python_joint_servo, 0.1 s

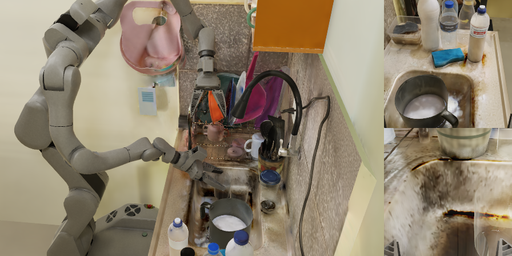R joints -50 -22 -43 -97 37 -20 -35, 546 -25 98, 80 16 -58, 18 -98 -4, 94. L joints -88 -11 -170 -115 -136 -52 -45, 480 -40 441, 9 -76 -64, -99 -12 0, 119. Camera 553 -1302 1246, -9 82 -56, 99 11 0
right.servo_j([-0.881, -0.387, -0.754, -1.694, 0.645, -0.348, -0.609])
right.gripper.move(0.094)
left.servo_j([-1.537, -0.191, -2.975, -2.002, -2.373, -0.913, -0.790])
left.gripper.move(0.119)

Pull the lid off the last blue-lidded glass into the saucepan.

right.servo_j([-0.883, -0.404, -0.746, -1.747, 0.656, -0.393, -0.625])
right.gripper.move(0.095)
left.gripper.move(0.120)
